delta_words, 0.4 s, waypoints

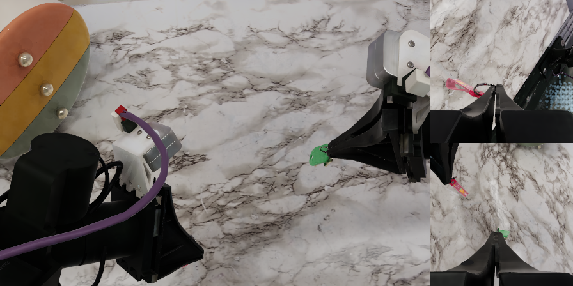R 121 490 200, -91 40 15, 16 0 99, 2. L -38 574 112, 77 57 27, 62 -61 -49, 3. Camera 754, -2 92 38, 100 2 0

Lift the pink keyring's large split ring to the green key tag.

R left 63 down 2 near 22 tipnear 1 ccw 8 tipright 9 close 2 L left 11 up 40 away 27 tipaway 13 cw 11 tipright 19 close 3
